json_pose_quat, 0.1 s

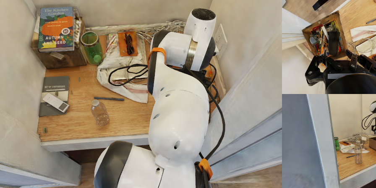R 694 -285 170, -6 0 -100, 48 88 -3, 82. Camera 235 -110 943, 46 1 -89, 1 -100 0
{"arm": {"position": [0.694, -0.285, 0.170], "rotation": [0.029, -0.247, -0.968, 0.009], "gripper": 0.082}}

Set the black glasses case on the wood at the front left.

{"arm": {"position": [0.694, -0.279, 0.169], "rotation": [0.044, -0.252, -0.967, -0.007]}}
